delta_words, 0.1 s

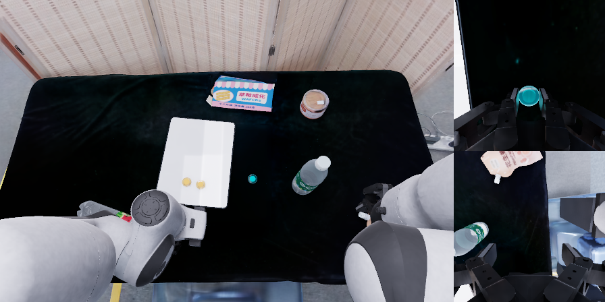R 253 554 66, 0 100 -3, -10 -3 -99, 85. L -145 837 106, 0 100 0, -10 0 -99, 27. Camera 857, -1 92 39, 100 1 0

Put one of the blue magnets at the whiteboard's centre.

L left 1 up 11 near 3 tipaway 0 close 26
